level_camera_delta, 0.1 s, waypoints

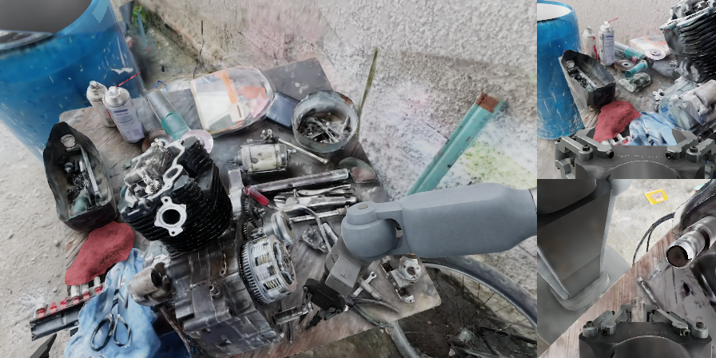R 80 883 132, -34 85 -41, -84 -8 53, 17. L -398 666 95, 18 59 79, 98 -2 -20, 103. Camera 901, 0 87 49, 100 0 0

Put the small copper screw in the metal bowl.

R500504498500501499499
